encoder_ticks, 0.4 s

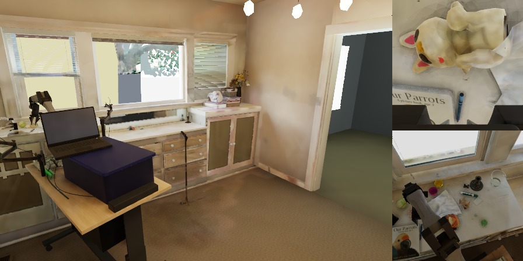R joints 5 137 121 -79 -15 29, 402 102 57, -10 26 -96, -42 -89 -19, 25. Camera -2247 705 617, 64 -72 -27, -75 -67 0
2107,3611,3429,1154,1873,2373,25

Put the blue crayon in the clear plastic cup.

2097,3618,3349,1250,1873,2418,26
